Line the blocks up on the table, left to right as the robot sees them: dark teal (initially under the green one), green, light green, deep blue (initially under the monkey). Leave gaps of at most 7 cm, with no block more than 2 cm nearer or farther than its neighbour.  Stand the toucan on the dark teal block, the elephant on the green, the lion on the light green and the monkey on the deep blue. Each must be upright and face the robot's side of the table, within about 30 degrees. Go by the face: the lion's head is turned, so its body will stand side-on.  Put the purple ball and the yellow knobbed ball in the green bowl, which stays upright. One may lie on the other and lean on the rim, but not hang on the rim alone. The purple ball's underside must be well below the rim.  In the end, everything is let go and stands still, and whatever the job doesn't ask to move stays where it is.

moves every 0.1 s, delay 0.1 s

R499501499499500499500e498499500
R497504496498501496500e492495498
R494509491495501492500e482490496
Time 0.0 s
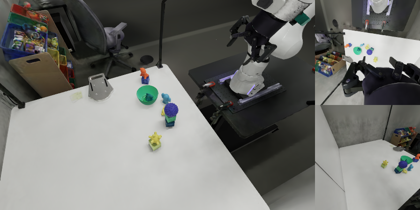C554 R575585370479596519549527417088e678527436

R490514485492503487500e470484492
R484519478488504483500e456478488
R477523472486506479500e442474483
R469527468484508475500e429473477
R461533467483510473500e418474471
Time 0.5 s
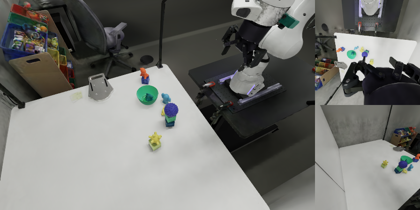C554 R572592366496599509546510412088e668523434

R452540468483513471500e408478465
R444548471484517471500e400485460
R435557476486520472500e395494456
R428567484488524474500e393504451
R422577494491526477500e394515448
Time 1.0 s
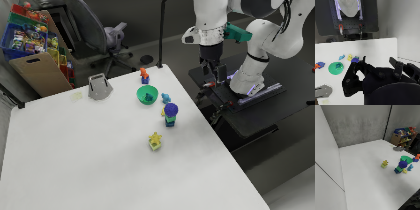C554 R556610359529594485524478405088e639517424

R417586506495528481500e396526446
R415594520498529484500e401537445
R415598534502529488500e407547445
R417600547506528492500e415556446
R420599558510526497500e423563448
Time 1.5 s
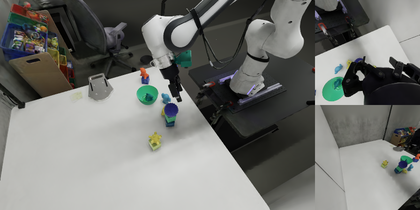C554 R530643367541584466480472406088e606526407

R425594567513524500500e432568450
R430587574515521503500e442571454
R435577577517517505500e450572458
R440566577518513507500e459571463
R446554573518509508500e467569467
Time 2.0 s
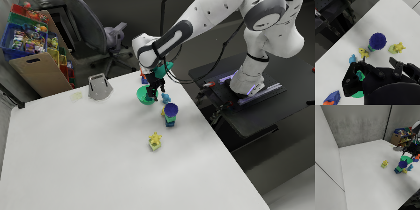C554 R507676395531590468450487415088e583547392

R451543566517506508500e474564472
R457533557516504508500e480557476
R463524547514502507500e485549481
R470517535511500506500e490539485
R477511523508499505500e493528490
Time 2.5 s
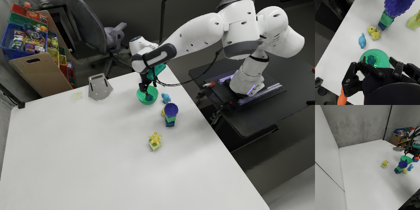C554 R494690418521596483441499419088e574566384

R483505512505498504500e496518493
R487502505502498503500
R490499501
R491498500
R493498500
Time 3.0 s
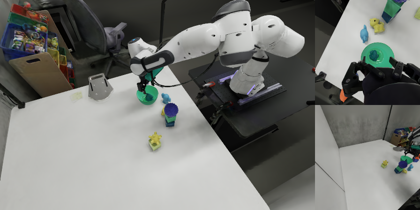C554 R491693423519597489442502419088e573572382

R493498500
R495499500
R497500500
hold
hold
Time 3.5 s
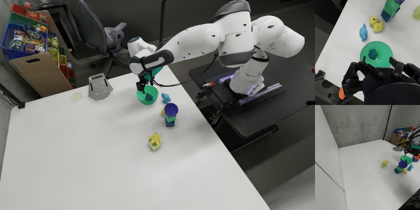C554 R489692423518598488443501418088e573572382

hold
hold
hold
hold
R499506503500497500466
R498513505500493500466
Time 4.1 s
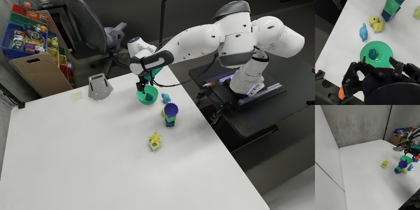C554 R489692423518598489443501418087e573573382

R498527506500492500469
R498538506499492500478
R500543503499495500487
R501543501
R501535499
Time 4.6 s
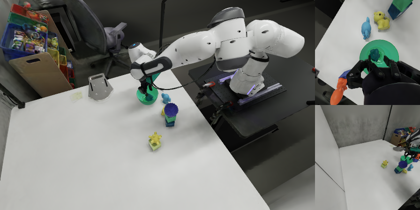C554 R490702424519598490450501413054e571578382

R500527497
R498520497
R498515497
R497510498
R497506498
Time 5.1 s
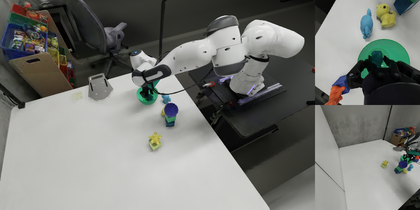C554 R491711424519598491451502413054e570584382

R497503498
R497502498
R497500498498500501460
R497498499498500501460
R498497499498500501460
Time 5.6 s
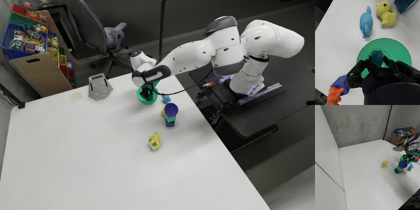C554 R491712424519598491451502413046e569584383

R499496498499501500460
R500485497499501500467
R501474497499501500472
R500449493499501500472
R500426488499501499472
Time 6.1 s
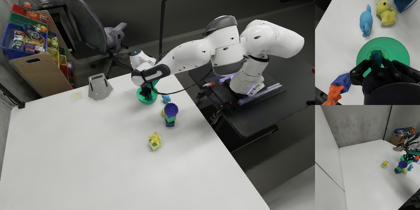C554 R489710424517598491451501413029e569583383

R499415473499502498490
R499413460499504497490
R495434442499507497490
R490456431500508496490
R485488426501508496490
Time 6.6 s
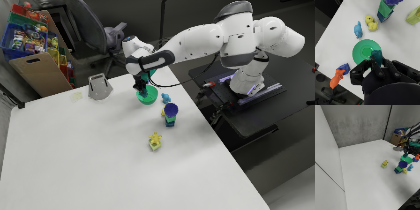C554 R481685412514598488450497413029e574572380

R481512427502508496490
R483540441503507495490
R485561456504506496490
R488570475504505496490
R489571489503505498490
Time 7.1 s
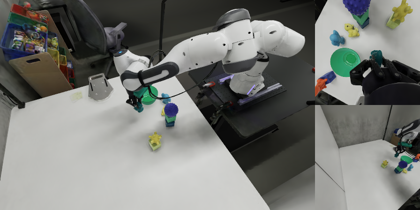C554 R476691387516598487446497416029e574578377

R491556497502504498490
R492541499502504499490
R493525498501503499490
R494515496501503500490
R495507495501503500490
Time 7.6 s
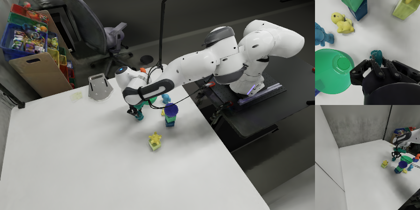C554 R474710386517598488445500417029e570592379

R496503496501503500490
R498501496501504499490
R498500497500504499490
R499500498500504499525
R500500498500503499525
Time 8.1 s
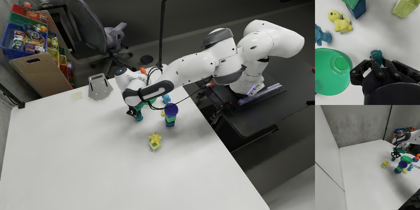C554 R473711385517598489444500417029e570593380

R500501498501502499525
R501500498501502499517
R501500499501501499508
hold
R502500502
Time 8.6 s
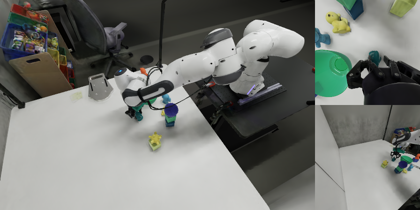C554 R473711384516598488442500419054e569594380

R502500502
R502499502
R502499502
R501499502
R501499502
R501499501
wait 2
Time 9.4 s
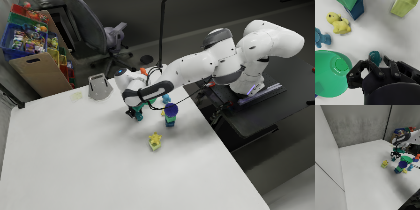C554 R473712385517598489442501419053e569594380

hold
R498488502
R496477503
R496463503
R497453502
R514445497499497502500
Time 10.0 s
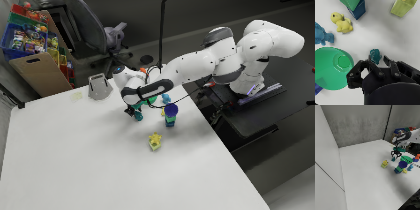C554 R472707386517598490443502418053e570591380

R532442493500495503500
R560442488501491505516
R581444485501487506516
R596448484501485508527
R605451486501484508518
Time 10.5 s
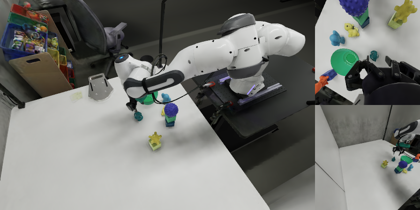C554 R479687384513599495450502414068e581575371

R608457489501485508516
R608462491500485507507
R598473494499486506505
R587482496498487505500
R565496500497490504500
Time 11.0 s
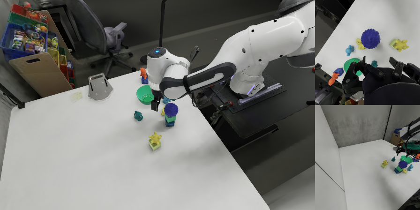C554 R510672377503600502465503406088e612553360

R546506504497492503500
R528507507497495502500
R516504507497497501500
R509501504497498502500
R506500502496498502500
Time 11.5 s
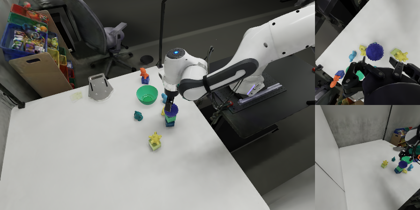C554 R523672377502600503471504405088e623546361

R505500501496498502500
R506500501496498502500
R506500500497498501500
R505500498497499501500
R503500497
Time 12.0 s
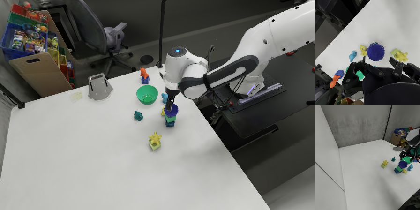C554 R524672378501600502472502404088e623544363

R501500497
hold
hold
R498501501
R498501502
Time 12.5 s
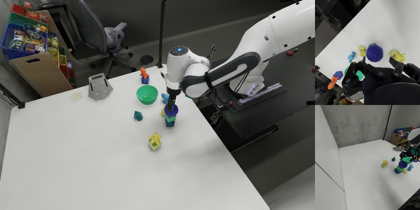C554 R525672377500600499473499404088e623542364

R498501502
R498501502
R498501502
R498501502
R498501502
R498512502
R498522502
R498529502
R497531503
R496529502
R494527501
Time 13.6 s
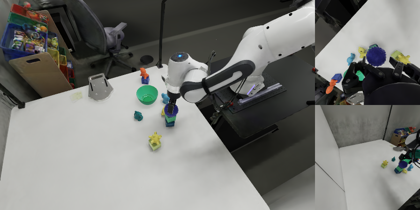C554 R526680378500600500472500404088e621546362

R494523499
R493521499
R493513498
R494507498
R494503498
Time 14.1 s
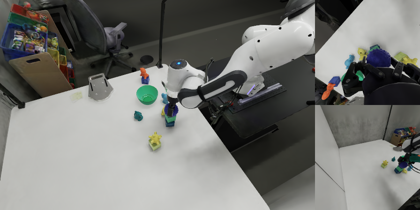C554 R526688378500600501472501404088e617551359

R495501497
R495500497
R495500498
R496499498499500500460
R497497499500500500460
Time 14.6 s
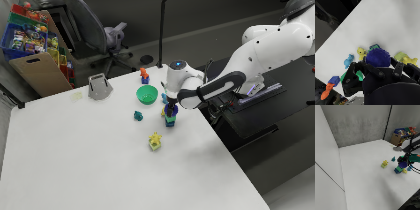C554 R524688378500600501472501404087e617551359

R498487501500500500460
R498477501500499500460
R489469515500499499460
R482464528500499498460
R471469546499500497460
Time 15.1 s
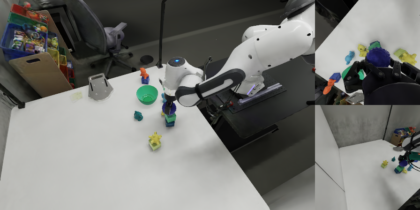C554 R520684380498600502472501404075e615551360

R461476559498500497490
R455487567498500496490
R451494571498499496490
R450504568499499496490
R451513564500498496490
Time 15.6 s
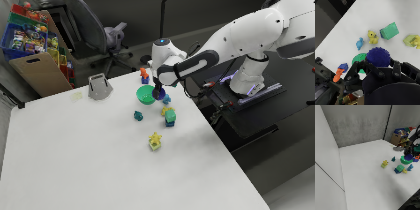C554 R504677404497600500471499404075e601551367

R460525551502498496490
R468532539502498496490
R480533521503498496490
R488530508502498497490
R494519499
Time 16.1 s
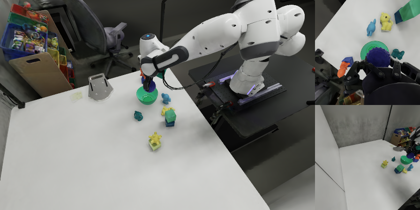C554 R491685423499600500471499404075e584560375

R497509495
R498501495
R498497496
R499496497
R501497497
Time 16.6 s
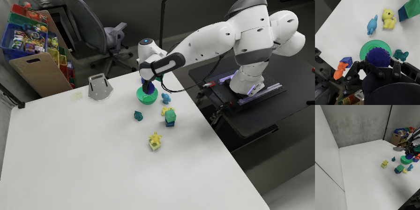C554 R489690423500600501473501404075e581565375

R502497498
R502497499
R502497500
R501498500
hold
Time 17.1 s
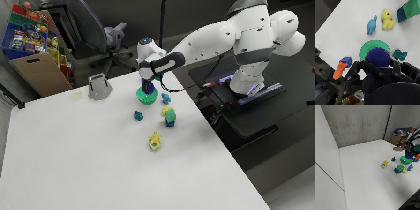C554 R489689422500600500473500404075e581565375

hold
hold
hold
hold
hold
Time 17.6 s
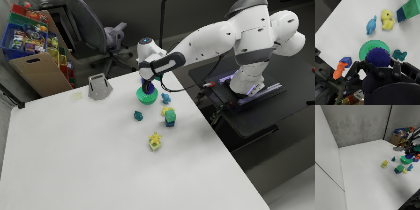C554 R489689422500600500473500404075e581565375

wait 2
R502500501
R502511502
R502521504
R502534503
R499545504
R496545504
R492542505
R490535504
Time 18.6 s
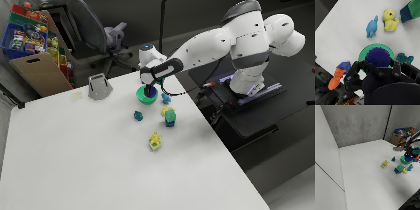C554 R492699422503600500471501404075e579569375

R489531503500498503490
R489526502500498503490
R489524502500498503490
R489518502500498503490
R490513502500498503490
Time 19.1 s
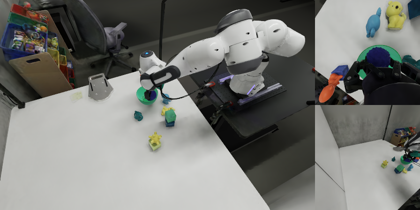C554 R492707422503600501470502404075e577575375

R490509502500498503490
R491507502499498503490
R491506502499498503514
R492506502499498502513
R493505502499498502513
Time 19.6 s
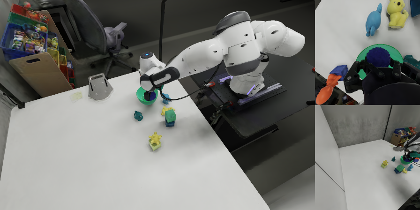C554 R491709422502600501471501404078e576577375

R495504502500499501507
R498503501
hold
hold
hold
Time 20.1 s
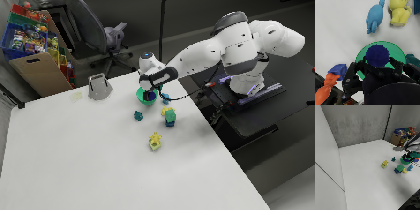C554 R490710423500600500472500404088e575578376

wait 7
R501488500
R501477500
R501463500
R505453498
R507449506498503498500
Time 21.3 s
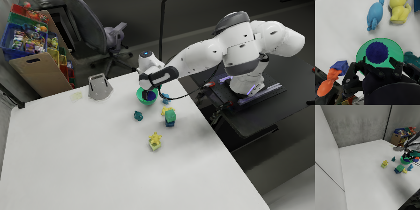C554 R487706424498600502473502404088e576576375

R508449514497505497500
R504453537497511496492
R500457556497516496492
R495463571497520496485
R491468579497521497491
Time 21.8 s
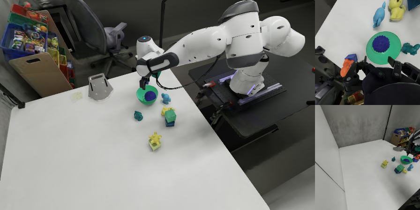C554 R485690435497600503465502406079e576570378

R486474578497521497489
R484478575497520497500
R484488564498518496500
R486496555499516496500
R490507538500511495500
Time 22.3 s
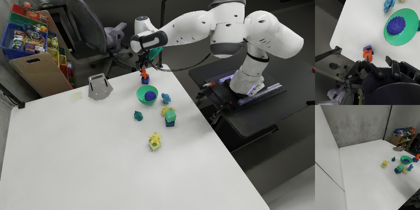C554 R479681464496600500444498417066e568570394

R494515524501508495500
R497515510501505495500
R499511502501504496500
R499506499500503496500
R499502499499503497500
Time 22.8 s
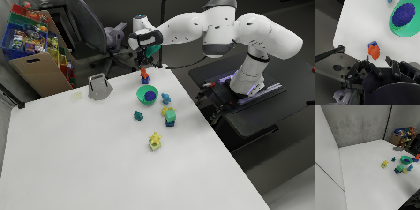C554 R477684473498600501439499421066e564574400

R500500500499502497500
R501500500499502497500
R502500501499502497500
R502500502
hold
